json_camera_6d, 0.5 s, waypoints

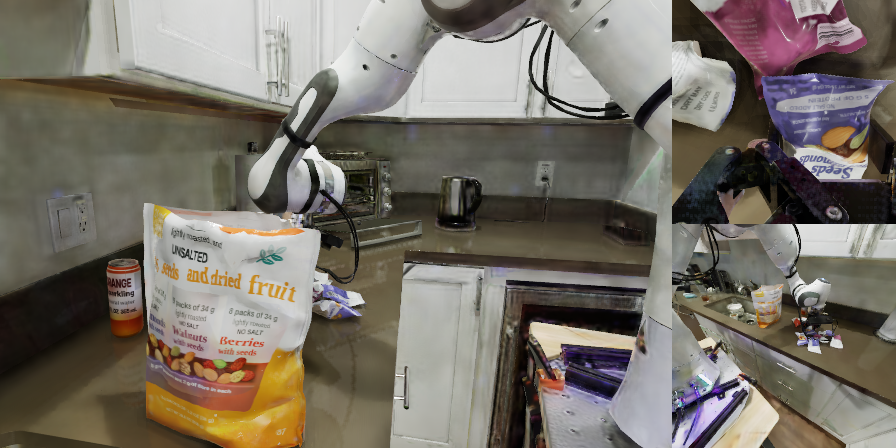R -119 180 837, -13 98 14, 48 19 -86, 65. Camera 366, 1 -98 -21
{"arm": {"position": [-0.119, 0.180, 0.837], "rotation": [0.867, 0.037, 0.498, 0.483, 0.187, -0.855], "gripper": 0.065}}

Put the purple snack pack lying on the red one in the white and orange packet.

{"arm": {"position": [-0.120, 0.091, 0.798], "rotation": [0.802, 0.185, 0.568, 0.550, 0.142, -0.823], "gripper": 0.025}}
